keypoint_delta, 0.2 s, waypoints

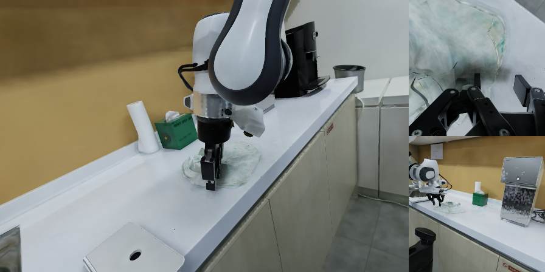R -46 259 428, -25 96 7, -26 0 -97, 42. Camera 281, -8 32 94, 97 26 0

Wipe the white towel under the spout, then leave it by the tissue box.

R501500499491501460512501539
